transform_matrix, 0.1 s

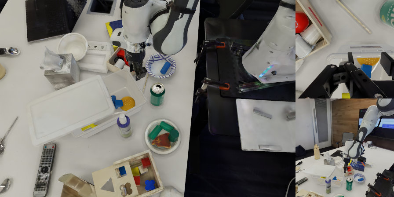R 501 59 149, 5 7 -100, -57 82 3, 49. Camera 410 547 894, 3 -45 -89, -100 -8 0
matrix: -0.823 -0.567 0.050 0.501 -0.563 0.824 0.066 0.059 -0.078 0.026 -0.997 0.149; gripper: 0.049

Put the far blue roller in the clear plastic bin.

matrix: -0.760 -0.650 0.000 0.466 -0.650 0.760 0.001 0.016 -0.001 0.001 -1.000 0.153; gripper: 0.050
